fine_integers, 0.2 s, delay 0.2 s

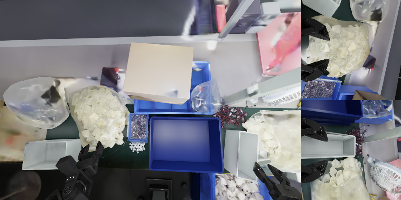R 256 -498 219, 56 -8 -83, -15 -99 -1, 55. L 333 342 233, 61 20 -77, 32 -95 1, 55. Camera 445 -1 920, 18 7 -98, 1 -100 -7
25578,-49779,21904,29580,-2243,9150,5493,33288,34234,23323,-28252,-4702,-10223,5477

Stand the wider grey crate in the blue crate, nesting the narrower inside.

24134,-51824,21846,29622,-2527,8577,5518,31890,39650,23467,-27549,-6499,-9943,5541
